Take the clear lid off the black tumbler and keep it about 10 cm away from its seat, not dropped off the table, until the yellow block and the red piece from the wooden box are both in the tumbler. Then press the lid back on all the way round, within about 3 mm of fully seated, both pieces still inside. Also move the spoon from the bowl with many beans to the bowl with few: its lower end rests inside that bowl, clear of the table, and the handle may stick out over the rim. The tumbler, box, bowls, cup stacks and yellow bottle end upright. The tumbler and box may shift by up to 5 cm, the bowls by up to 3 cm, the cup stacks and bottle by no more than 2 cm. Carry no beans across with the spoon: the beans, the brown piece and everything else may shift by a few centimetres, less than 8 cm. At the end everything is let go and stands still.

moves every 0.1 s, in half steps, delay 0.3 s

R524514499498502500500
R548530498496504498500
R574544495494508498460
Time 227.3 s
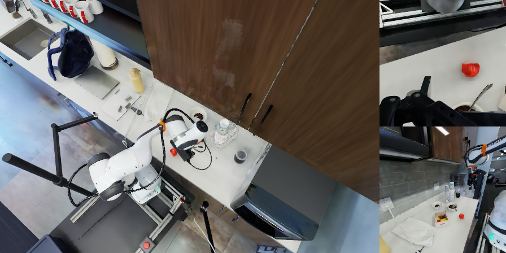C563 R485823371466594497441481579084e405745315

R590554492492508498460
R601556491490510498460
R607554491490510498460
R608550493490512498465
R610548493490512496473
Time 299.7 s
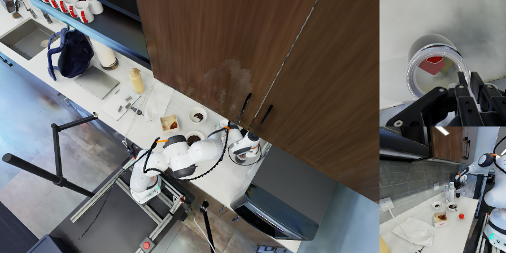C563 R600865389512598512572483567009e487758342

R502522500485498513491
R504528504481500519491
R516530511479500523491
R525528515487500515491
R529526515496500510491
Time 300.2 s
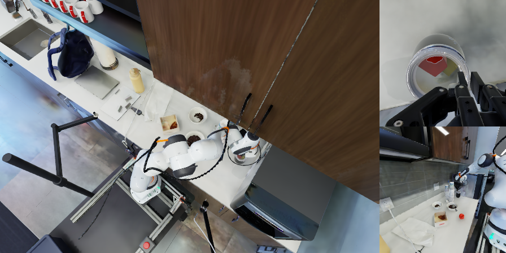C563 R597868387508599507572489569009e488759343

R530524511
R526522507
R522520507
R520518509
R518516511
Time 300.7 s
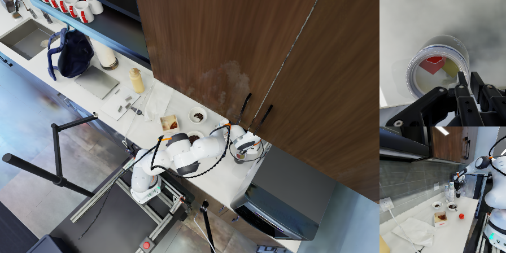C563 R597869387501600499573500569009e491762346

R514514509
R510506506
R504504504
R504502504
R502502502
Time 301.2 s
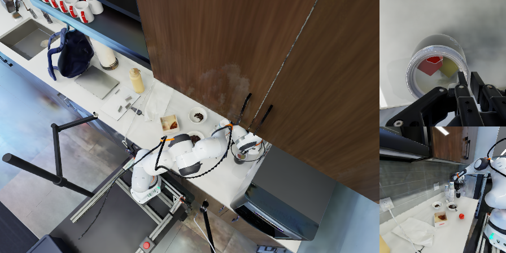C563 R599871388499600500573501568009e494765346

R502502502
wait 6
R500502502500498498514
R500502502500498498513
R500502502500498500513
R498500500500500500505
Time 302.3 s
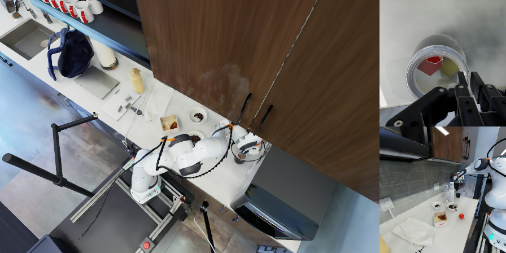C563 R599871388499600500573501569009e494766346

R494484496
R492470496
R492458496
R490444494
R479444483
R467446470
R456462462500500504478
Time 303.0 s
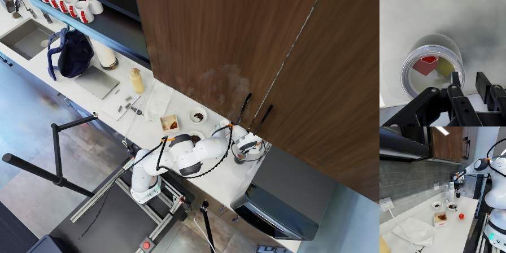C563 R600871389500600500572499569023e494766346

R442480455500500504478
R444496463500502504481
R451504476502502502490
R461506488
R468502495
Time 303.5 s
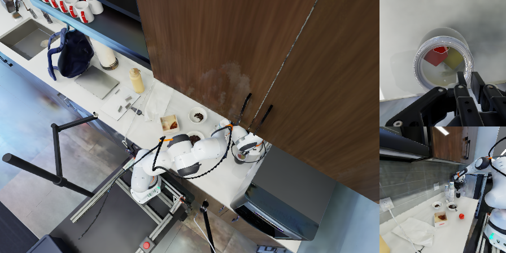C563 R599868384501600499572500570006e492763345

R474498495
R474502495
R472508493
R468514493
R466520492
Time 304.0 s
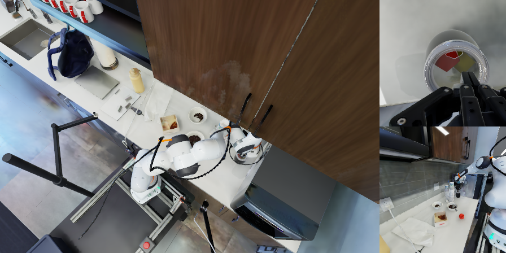C563 R596871383501600499572500570000e491762344

R464526490
R464526490
R464526490500502506500
R464526492500502506500
R464526492500502506500
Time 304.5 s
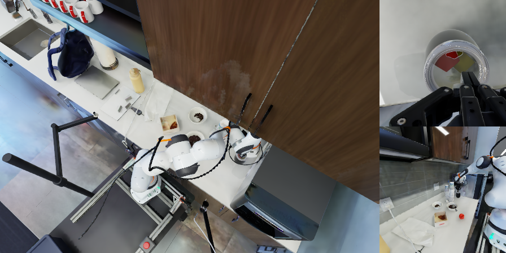C563 R596871383502600500572498570000e490761344

R464526492500502506500
R464526492500502506500
R464526492500502506500
R464526492500502506500
R474498495500502506500
R482468495500502506500
R459446482498494508500
R433422469498486508500
R390426451496478508536
R349438433496472508536
R313458431492466508533
R295472436490464508525
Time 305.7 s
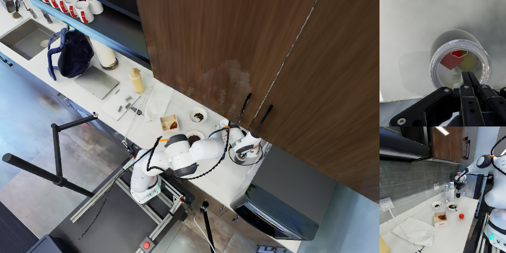C563 R594868382501600499568500573002e487759344

R287482464490462504516
R286486488488462501508
R293488514486464499500
R300488531484466499500
R310490543484466497500
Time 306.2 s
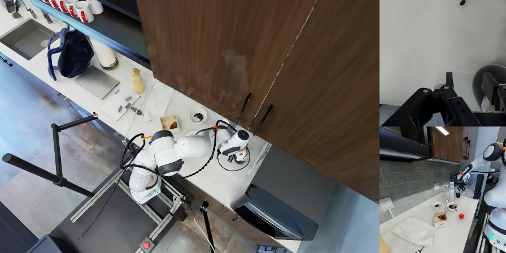C563 R568865375496600495548506588036e469746344

R320490548486468497500
R327490552486468495500
R333490552486468495500
R341490555488468495500
R347490559490470496500
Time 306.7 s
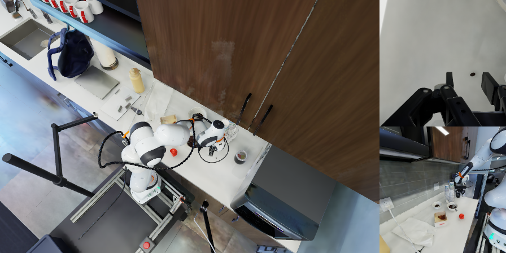C563 R534867387495599487524514596036e447738352

R353490561490470496500
R359490566492470496500
R367496564492472498500
R373500560492476500500
R410516532494486500500
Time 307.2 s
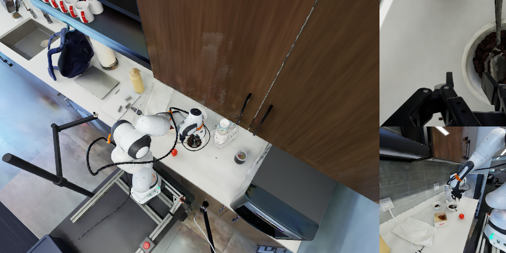C563 R508869403498598481503519598036e430737357

R444530507496494498500
R475530487
R493528482498508498500
R501518484498510498500
R505510488498510496500
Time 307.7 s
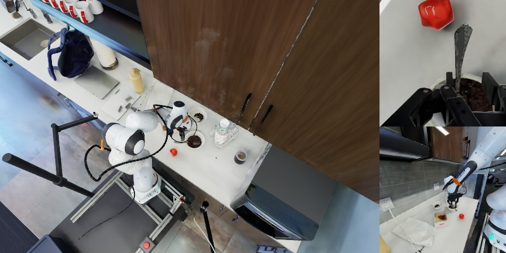C563 R486872416502597477482523596036e422738358

R507504488498510496500
R509500488498510494500
R509498488498508494500
R509498488498508494500
R509498488498506494500
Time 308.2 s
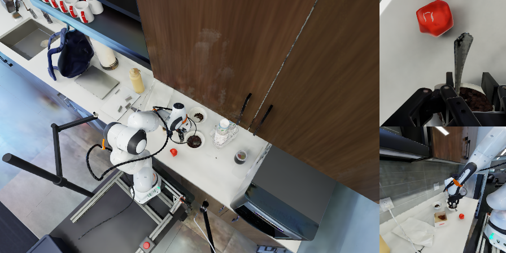C563 R485876415501597478482522596036e423738358

R506496490498506496500
R504496492
R502494494
R502494496
R500496496
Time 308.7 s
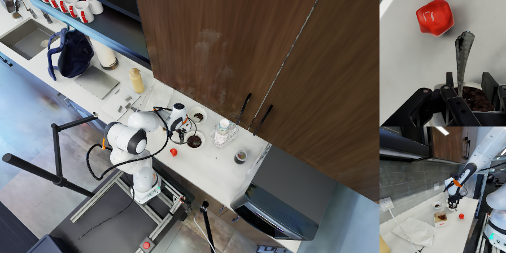C563 R485876414501597477486523596036e423738358

hold
hold
hold
hold
hold
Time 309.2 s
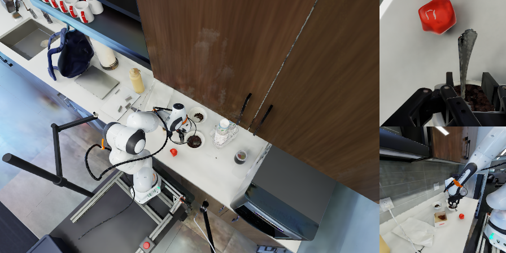C563 R486875414502597477486523596036e422738358

R498514498
R500530494
R500540492
R500548494
R500544500
R498538506
R498528510
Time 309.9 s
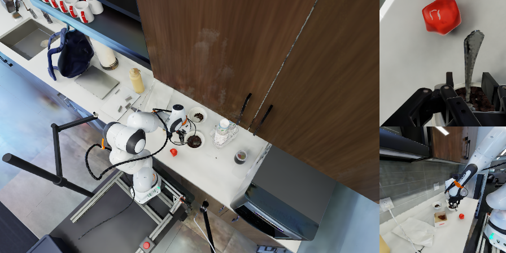C563 R486878412504597475487525596036e423738359

R497520512
R497514512
R499512512
R499510512
R500510510
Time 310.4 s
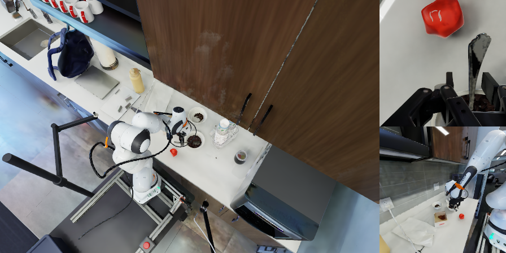C563 R486882410503597475487525596036e428738360

R500506508
R500504506
R500500504
R502496504
R502496504
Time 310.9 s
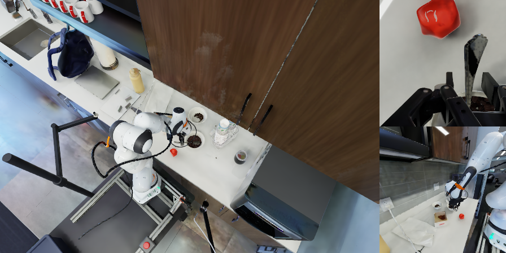C563 R486883411502597477486523596036e430738360

R502496502
hold
hold
hold
hold
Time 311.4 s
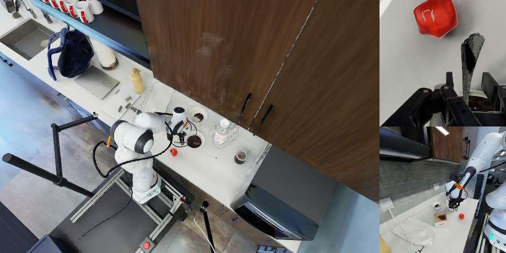C563 R486883412502597477486523596036e431738360

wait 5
R500498498500498500464
R500498498500498498464
R500498500500498498468
R500498500500498498476
R500498498500500498485
R500498498500500498486
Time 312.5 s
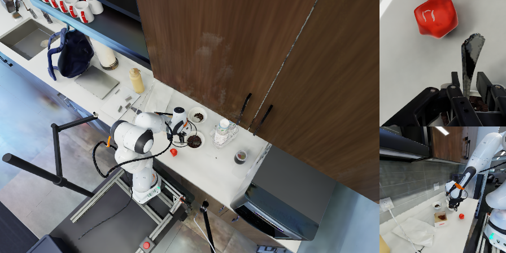C563 R486883412502597477486523596020e431738360

R502478498500500498486
R500458498500500500486
R500426500512504501490
R502398502526506501490
R508378534538508500490
R513368559544510498490
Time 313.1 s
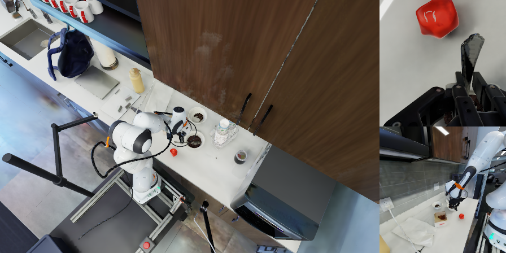C563 R486881412501597477487523596014e427738359

R515408603534506498490
R518450637520502501490
R518488665510500504490
R523512685506502510490
R531524698507504512490
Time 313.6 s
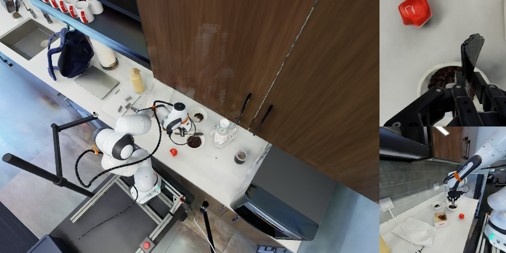C563 R488862423503600496493504600014e412739353

R538526710511506517490
R535556694513508519490
R530588674513508523490
R517616617507508524490
R505630568503506522490
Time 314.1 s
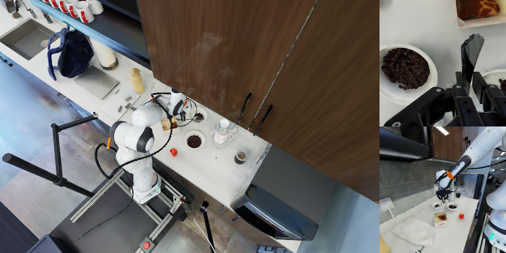C563 R491859452510599496490505599014e435739361

R500618536501506516490
R499598524502504510490
R499570518502504506490
R497552516502504504490
R499536512
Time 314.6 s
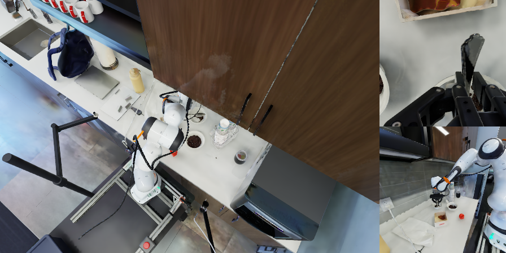C563 R494873467502600499491501600014e466748368

R500528510
R502524508
R502524508
R502524508
R500524506
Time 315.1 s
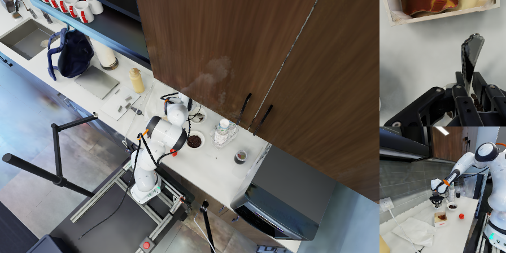C563 R494880469501600498492502600014e471752371

R500518506
R500510504
hold
hold
R500496500
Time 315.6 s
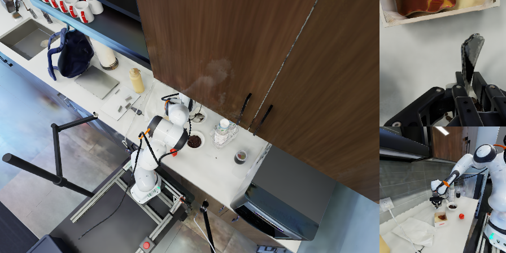C563 R494883469500600499493501600014e472753372

R500496498
R500496496
R500496496
R500496496
R500496496
R500496496
R500496496
R500496496
R500496496
R500496496
R500498496
R498498496
R498500496
R498500496
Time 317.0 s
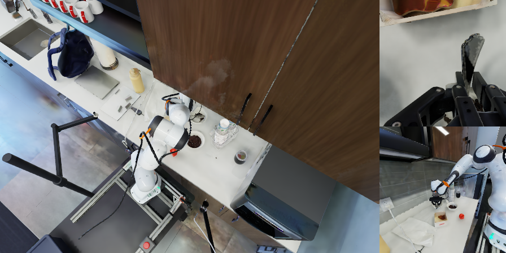C563 R494883470500600500493500600014e473754372

R496502496
R496502496500500500520
R496500496500500500520
R498500496500500500520
R498500498500500500512
R500478498
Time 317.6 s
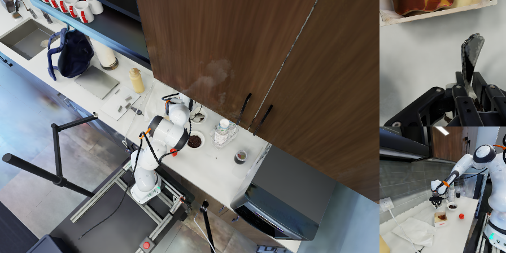C563 R494883470500600500493500600018e473754372

R500456500
R498430500
R498410498
R498410498
R500418498
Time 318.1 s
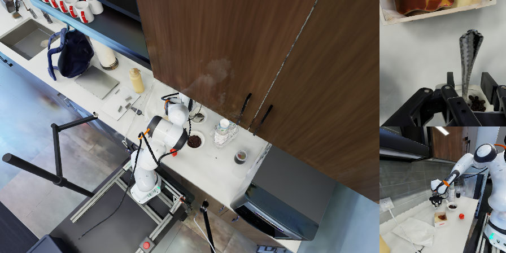C563 R495880470501600500494500600035e471752371

R500440498
R500460500500496506500
R500476502502496506500
R502488504502494508500
R500492506502494508500
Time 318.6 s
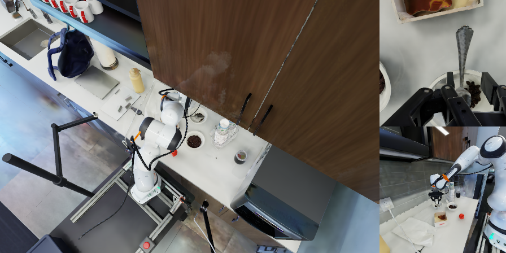C563 R494868469503600499495501600035e464747367

R500494506502494508500
R498494508502496508500
R498492508502496508500
R500494508502496506500
R502494508
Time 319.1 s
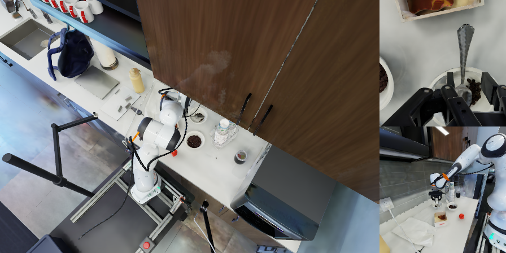C563 R494865469503600499495501600035e462746367

R502498506
R500500506
R498502504
R498504504
R498504504
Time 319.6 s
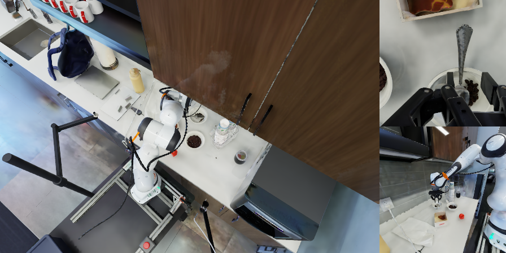C563 R495864469500600500493500600035e462746366

R500504502
hold
hold
hold
hold
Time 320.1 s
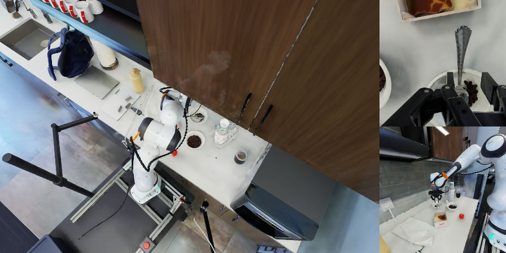C563 R494864470499600500493500600035e463746367

hold
hold
hold
hold
hold
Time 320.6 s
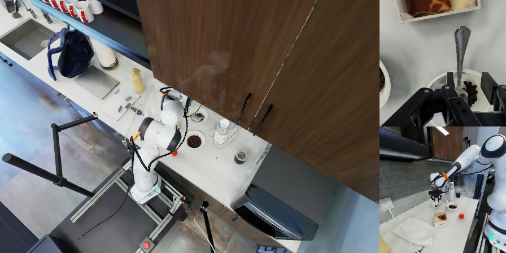C563 R494865470499600500493500600035e463746367

hold
hold
hold
hold
hold
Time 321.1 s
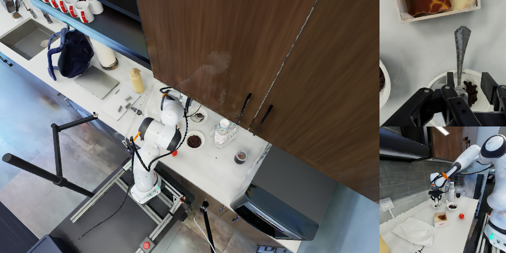C563 R494865470499600500493500600035e463746367

hold
hold
hold
hold
hold
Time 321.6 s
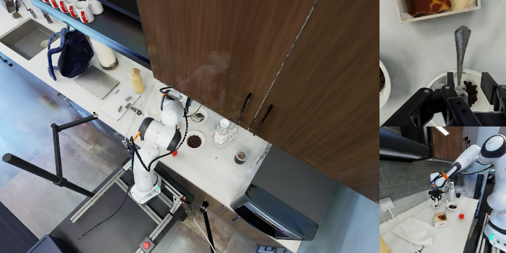C563 R494865470499600500493500600035e463746367

done
